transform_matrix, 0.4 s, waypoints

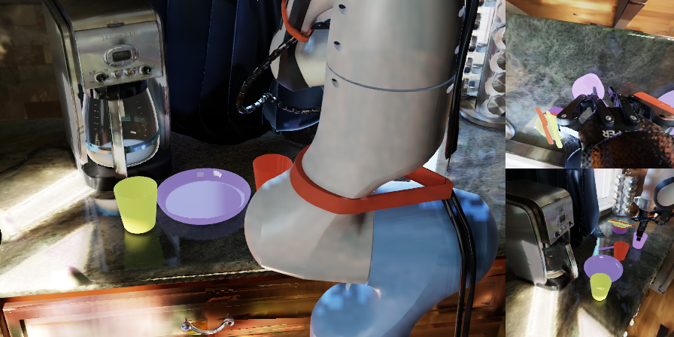R 451 -107 87, 3 -13 -99, -17 98 -13, 34. Camera -485 170 639, 86 -9 -50, -10 -100 0
matrix: -0.986 -0.167 0.026 0.451 -0.168 0.978 -0.126 -0.107 -0.005 -0.129 -0.992 0.087; gripper: 0.034

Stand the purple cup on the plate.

matrix: -0.986 -0.166 0.026 0.449 -0.168 0.978 -0.126 -0.107 -0.005 -0.129 -0.992 0.087; gripper: 0.030
